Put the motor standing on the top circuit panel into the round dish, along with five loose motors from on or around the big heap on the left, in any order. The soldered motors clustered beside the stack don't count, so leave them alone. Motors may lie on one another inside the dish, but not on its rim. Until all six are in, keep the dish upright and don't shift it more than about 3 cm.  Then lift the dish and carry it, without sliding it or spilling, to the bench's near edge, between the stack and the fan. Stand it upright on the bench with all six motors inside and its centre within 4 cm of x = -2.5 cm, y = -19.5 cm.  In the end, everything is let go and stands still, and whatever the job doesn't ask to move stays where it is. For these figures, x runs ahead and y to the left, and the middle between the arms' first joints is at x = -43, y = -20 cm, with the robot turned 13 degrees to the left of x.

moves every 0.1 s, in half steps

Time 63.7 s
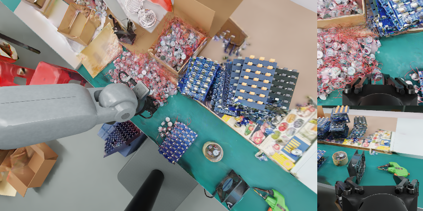C577 R542627128531560574591503459090e463558004 L467655265513598514568501427025e402512239

L551506448500518500490
L551506448500518500490
L549506449500518500490
L548506450500518500490e552492487
L551504451500518500490e557492483
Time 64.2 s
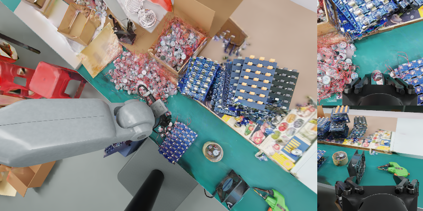C577 R542627128531560574591503459090e463558004 L480656253516598511555501417025e413512237

L546504451500518500490
L547504453500518500490
L549506449498520501490
L552504449497518500490
L553504454499518498490
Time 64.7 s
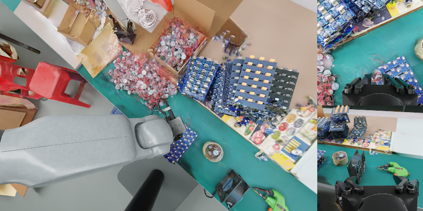C577 R542627128531560574591503459090e463558004 L492657241517598508541500409025e424512234

L550506453500518500490
L551504451500518500490
L552504452500518500490
L552504452500518500490
L552504452500518500490e528524491
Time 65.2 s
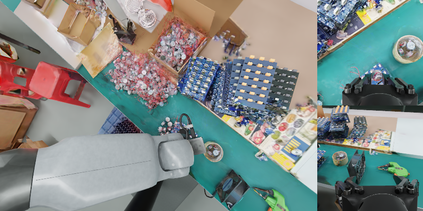C577 R542627128531560574591503459090e463558004 L505658229518598505525501403025e435515229

L552504452500518500490e525528494
L553506454499516498490
L555504453499518498490
L550510453500518500490
L552514452500518500490
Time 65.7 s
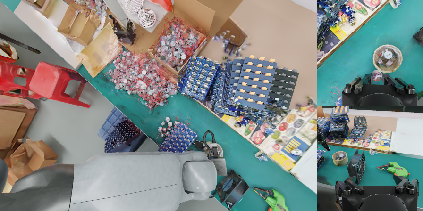C577 R542627128531560574591503459090e463558004 L517659217518598502509501400025e443520226

L543530461500514500490e527548490
L536540471500508497490e519558496
L519530481
L510524493
L507526502
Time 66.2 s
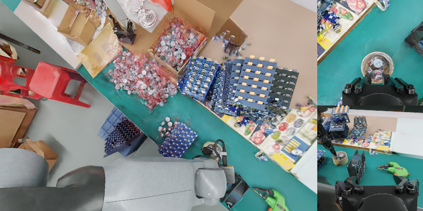C577 R542627128531560574591503459090e463558004 L523666211520598501504501400025e447529224

L500528500
L497522500e493530508
L501510502500500500514e492522509
L500504500498500501506
hold
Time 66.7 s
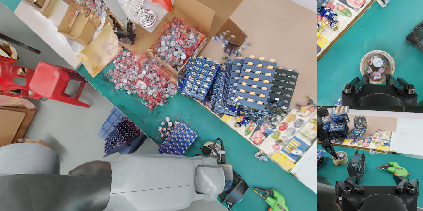C577 R542627128531560574591503459090e463558004 L523670211519598501504501400032e447533225

hold
hold
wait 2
L502474499
L502448499
L504456502
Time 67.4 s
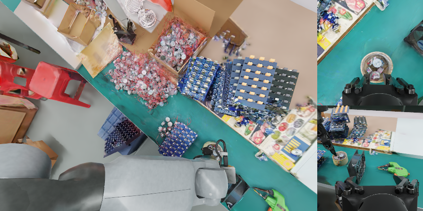C577 R542627128531560574591503459090e463558004 L524664211519598501503500400031e446530225

L500484503
L494502499
hold
hold
L505502526500498500487
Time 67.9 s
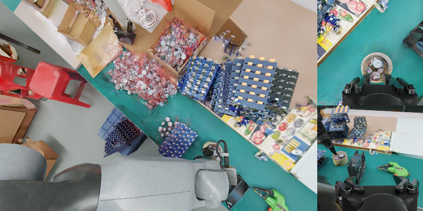C577 R542627128531560574591503459090e463558004 L524663212519598501503500400029e446529225

L509504550500498500487
L514516559502498499491
L515530551
L510538527
L508536511
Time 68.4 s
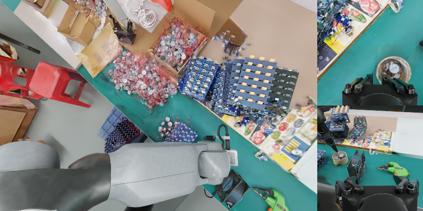C577 R542627128531560574591503459090e463558004 L526669222519598501504500400019e447534225

L507526500
L504518499
L504508502500502500481
L501504502500502500481
L501500502501500502490
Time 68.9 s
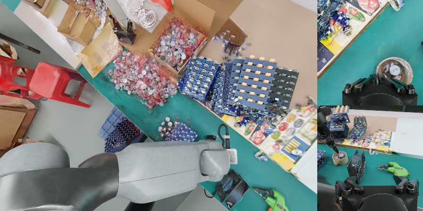C577 R542627128531560574591503459090e463558004 L527672222519598501503500400005e448537224

L500500500501500502495
L501500502500500500495
L501502502500500500495
L500490500
L500476500
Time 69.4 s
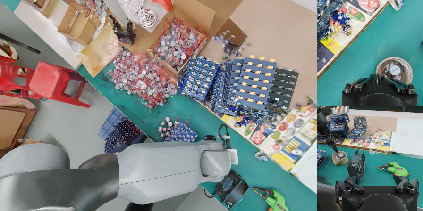C577 R542627128531560574591503459090e463558004 L527671221518598501503500400005e448536224

L501452502
L504436502
L506456501
L503484498
hold
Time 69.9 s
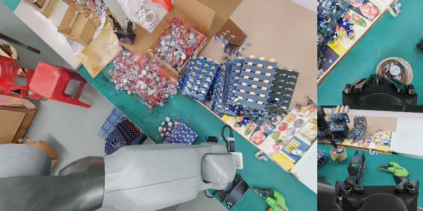C577 R542627128531560574591503459090e463558004 L527663222519598501503501400005e446530225

hold
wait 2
L489498475
L478498449
L472498431
L472498431
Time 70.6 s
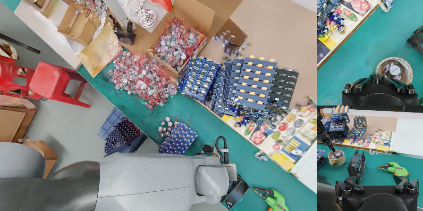C577 R542627128531560574591503459090e463558004 L523663213519598502504501400005e445528226

L473498436
L473500436
L483500460
L487506465
L488510467e493522508
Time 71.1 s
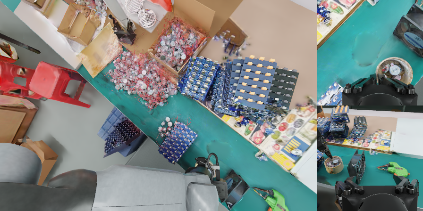C577 R542627128531560574591503459090e463558004 L518664202519598502504501400005e445528226

L485514459e492528509
L489512471
L498514487
L499518496
L499520496
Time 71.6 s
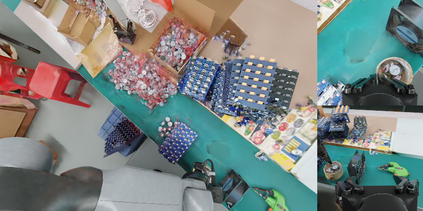C577 R542627128531560574591503459090e463558004 L515668196519598501504500400005e444533227

L500516497e495526506
L502514499e493526508
L500512497
L502510499
L502510499
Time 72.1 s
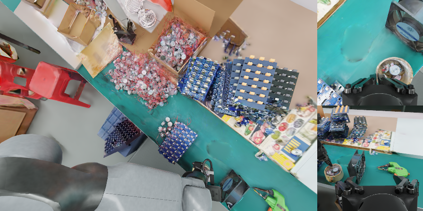C577 R542627128531560574591503459090e463558004 L515671196519598501504500400005e444537228

L502510499
L502506499
Le497510502
Le495508504
hold
